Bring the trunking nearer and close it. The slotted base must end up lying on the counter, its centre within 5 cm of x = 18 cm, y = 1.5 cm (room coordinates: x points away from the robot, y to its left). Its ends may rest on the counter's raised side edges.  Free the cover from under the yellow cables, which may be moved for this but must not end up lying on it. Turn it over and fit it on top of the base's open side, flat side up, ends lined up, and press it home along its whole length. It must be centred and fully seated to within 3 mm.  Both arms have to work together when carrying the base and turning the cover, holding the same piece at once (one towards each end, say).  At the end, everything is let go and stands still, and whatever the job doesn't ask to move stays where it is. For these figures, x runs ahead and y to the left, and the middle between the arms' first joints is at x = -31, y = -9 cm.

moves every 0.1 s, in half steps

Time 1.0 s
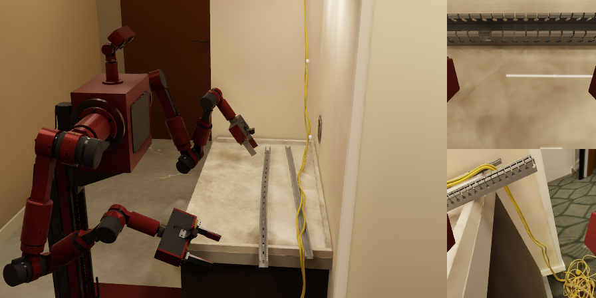C520 R494694573593535490478533408091e362715587 L534694781557582492488499401092e467707799

L500498502e501498515
R497506497 L497496503496498499500e498494549
R497506497 L492492506492498498500e496484590
R499504498 L482494508492500500500e495474614
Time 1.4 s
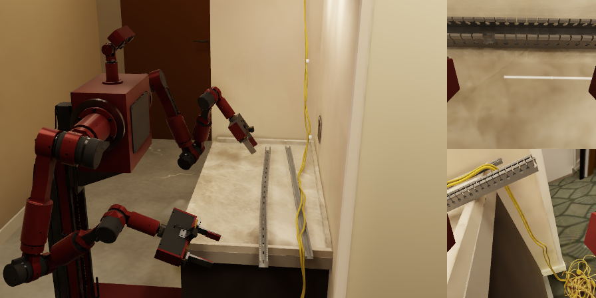C520 R494694574593535490478533408091e362715587 L534692782558581490488496401092e468704811

L471500507493500504500e492464615
L468506506494500507500e493464597
L476508504496500507500e495474563
L489506501e498490524
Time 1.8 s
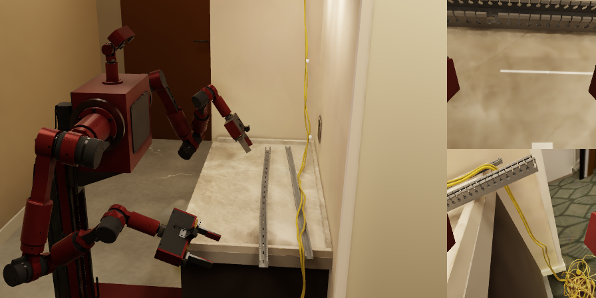C520 R494694574593535490478533408091e362715587 L529693783555583487488493401092e467698829

hold
hold
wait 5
R506496508498492500500 L499498494504506499500
R515492514496486501500 L497496487507512496500
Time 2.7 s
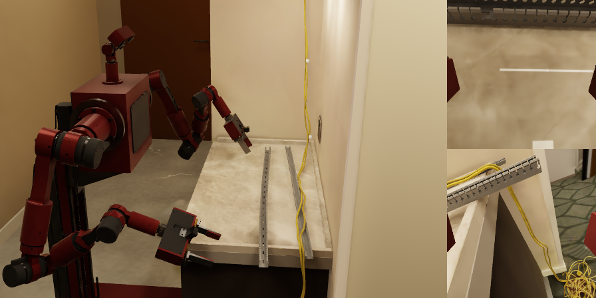C520 R495694575593535493481532407091e364715583 L528693782555583487486493401092e467697829

R532480530492472500500 L495492472513526491500
R545470544490458500500 L495490460519538490500
R552468548486452499500 L494488455521542489500
R554468550485450501500 L495486453521544489500
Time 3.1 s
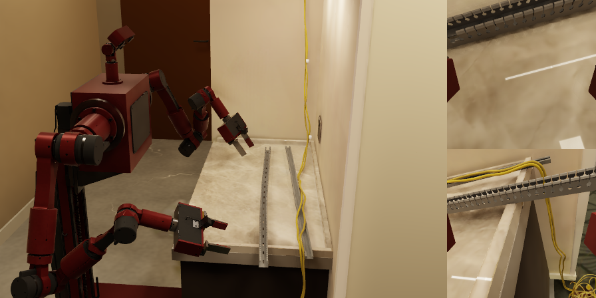C520 R504689584592536519510524403091e378714562 L527692773556581482459509409092e471694831

R552470550485450501500 L501488455524546494500
R550472547486450499500 L507488454525546498500
R548480547487450501500 L515490456526544504500
R547484544487450501500 L521492458526542511500
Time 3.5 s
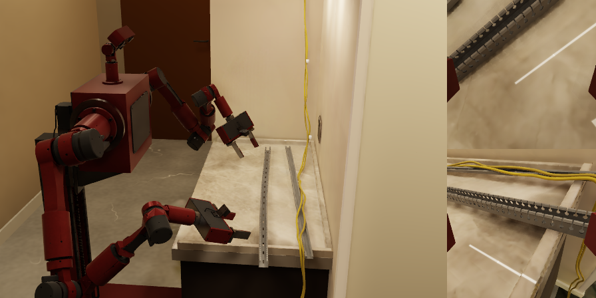C520 R514685595579540547546514412091e401709545 L528690764549585480431523431092e481684830

R545488544488450499500 L528490462527540517500
R543490543488450499500 L533490465526538519500
R543492542487450501495 L537490466526538521494
R543492542487450501495 L537494466528536521494
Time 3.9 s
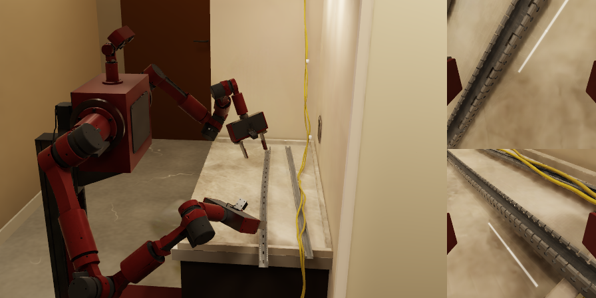C520 R523684604556546569575506434088e424702541 L535689757530595487411522459087e496669823

R541494543487450501495 L535492465528536521500
R540494545487450501500 L536492463529538524500
R542492545488450499500 L536492463529536524495
R543492543488450499500 L534492463528536521495
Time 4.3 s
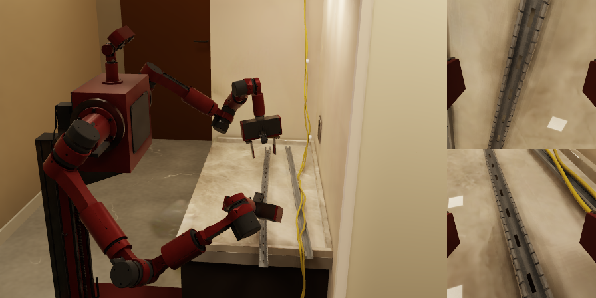C520 R532684612528554579594501467085e449691546 L543689750511599503401511490083e507656809

R536494538489456501500 L530492468524532518500
R531492534489462501500 L527492474520526517500e521472416
R521494524494476501495 L519494482514518512500e508494432
R513496515496486499495 L508498485509510506500
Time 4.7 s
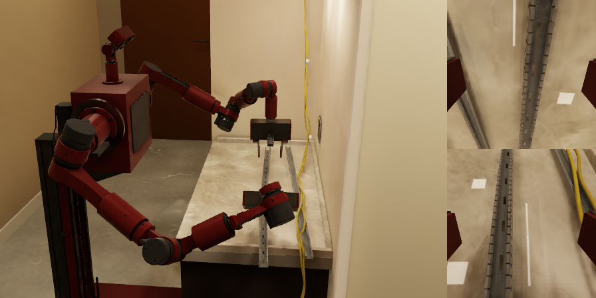C520 R537683618509559580599499489082e465680553 L548687745502599515400500508082e512650795

R505500505498494500500 L502498492503506503500
Re507500514 L502498499
Re503504511
hold
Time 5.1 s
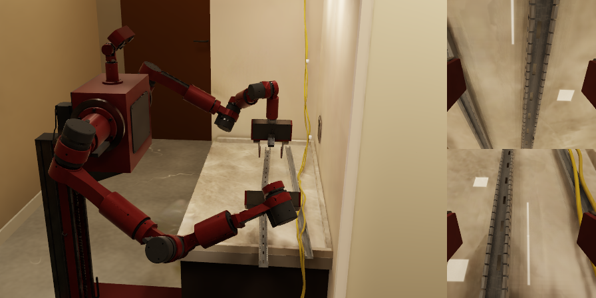C520 R538682618508559580600499491081e466680554 L548687745501599516400499509082e512649793

hold
hold
hold
hold
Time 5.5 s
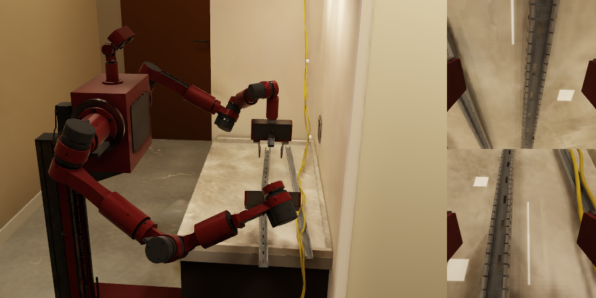C520 R538683619508559580600499491081e466680554 L548687745501599516400499509082e512650794

R489512501500500500487 L492514500500500500485
R479524501500502500487 L485526501500500500485
R471546499500502502477 L484544500500502500477
R467560498500502500480 L479562501500502500481e478564499
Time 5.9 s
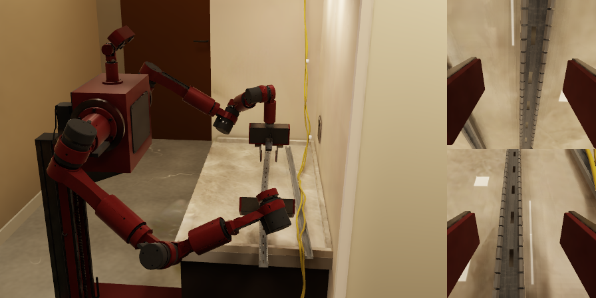C520 R533690619508560580599500490055e462685554 L546693745502599516401500510053e510654794

R479556501500502500492 L487556501500502500493e479560493
R494544501e480526514 L496546499
R500528500e492516515 L498528500
R500516502 L498516500
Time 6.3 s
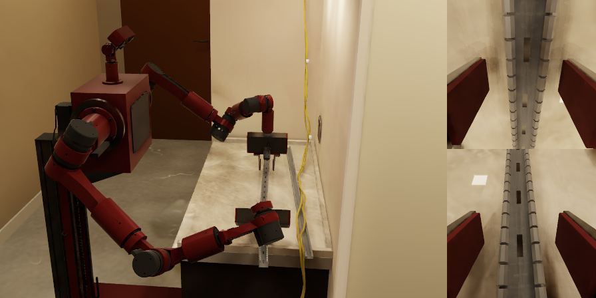C520 R532697619509559580599499489050e457690555 L545701745502599515401500511049e507662794

R500508500500500500460 L500508500500500500460
R500502500500500500460 L500502500500500500460e498508493
R500500500500500500473 L500500500500500500474e498508493
R500500500500500500475 L500502500500500500474
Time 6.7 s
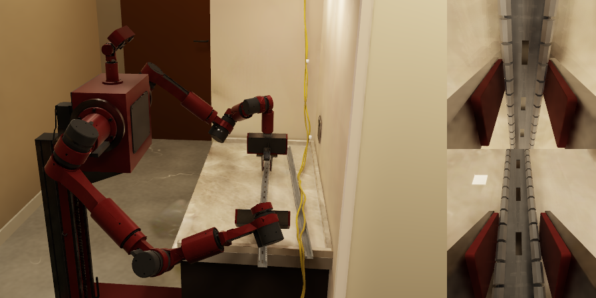C520 R532698619509560580599499489026e457690555 L545702745502599515401501511026e507663794

R500500500500500500475 L500500500500500500474
R500500500500500500475
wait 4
R500486500 L500486500
R500470500 L500470500
R487466521 L490464522
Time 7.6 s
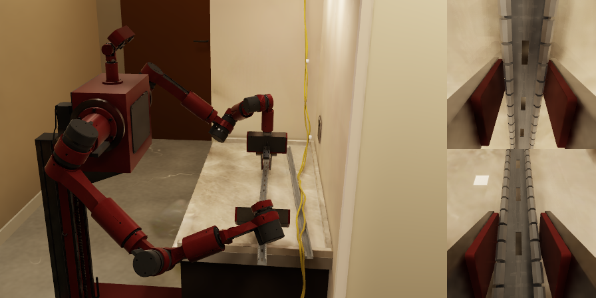C520 R531695620508560580599500489026e457690555 L544699745501599515401500511026e507662794

R477464542 L479462544
R466486562 L470484563
R462504571 L464504571
R472524547 L476524548
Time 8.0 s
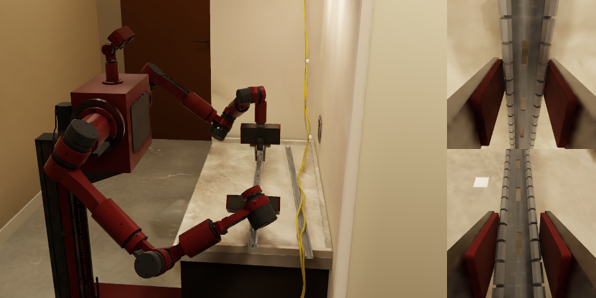C520 R525691630509559580599499489026e457693559 L539695756502599515401501511026e506664803

R487534519e479526519 L491534520
R497528505e485518513 L497528505
R499518504 L500520502
R500508500 L500510500
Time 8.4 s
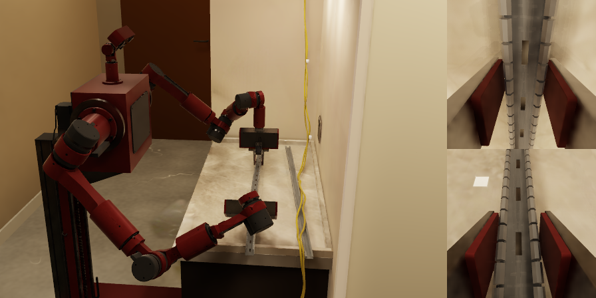C520 R524697633509560580599499489026e454696562 L537701759502599515401500511026e503667806

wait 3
R500502500
R500506500 L500502500
R500506500 L500506500
hold
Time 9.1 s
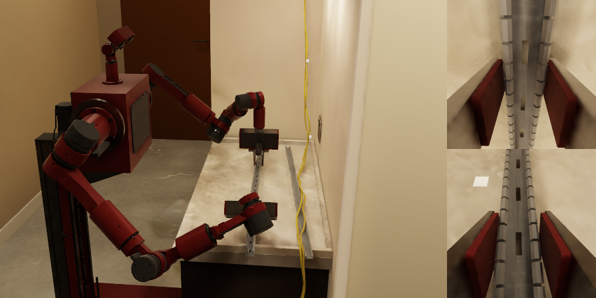C520 R524698633509560580599499489026e453697562 L537701759502599515401500511026e503668806

R500502500 L500504500
R500504500
R500506500 L500504500
R500506500 L500506500
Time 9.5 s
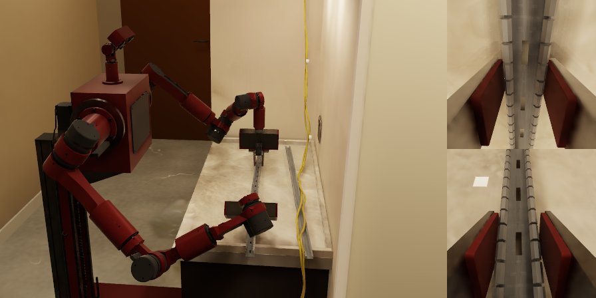C520 R524698633509559580599499489026e453697562 L538702759502599515401501511026e503668807

R500500500 L500500500
R500500500 L500500500
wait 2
R500502500500500500524 L500502500500500500524
R500502500500500500524 L500502500500500500524
R500500500500500500515 L500502500500500500514
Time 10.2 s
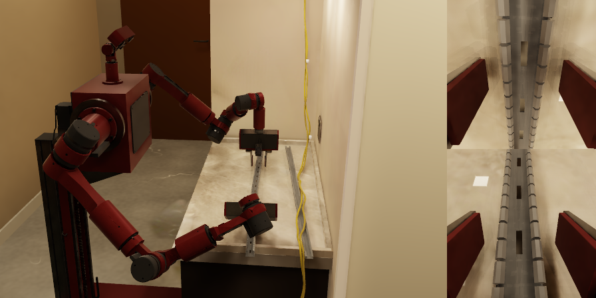C520 R524698633509559580599499490050e453697562 L537702759502599515401501511050e503668807

hold
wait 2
R500484500 L500488500
R500468500 L500474500
R498450481496500501500 L511458499
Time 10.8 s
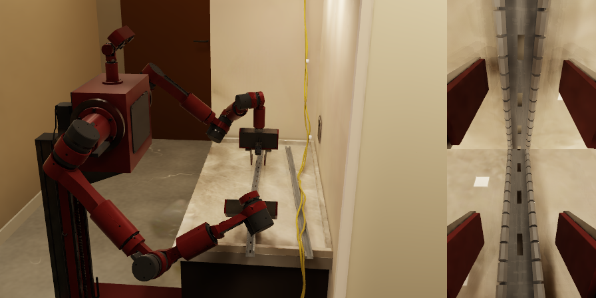C520 R524697633509560580599500489050e454696562 L537701760501599516401500511050e503667807

R496434464494500501500 L521446499498498500500
R493454426485500501509 L544452498494498501506
R490482397479500501509 L566464500489498501506
R489492384479502501510 L581476499487496501507
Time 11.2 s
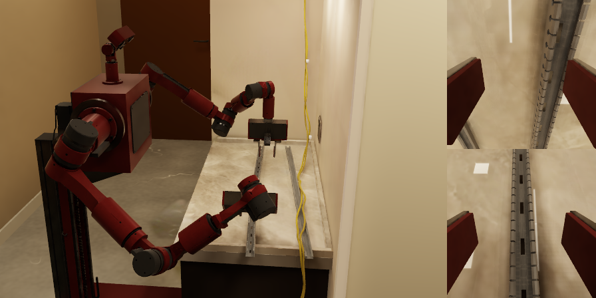C520 R522687616508569572599500489062e458687552 L548692759500599511400499510057e507658805

R487494384479502503508 L589484499488496499506
R490494382477500503509e501466455 L585486498488496499506
R490492382477500503507e500466459 L581486499489496501505
R490492399481502502507 L566488498491496502505
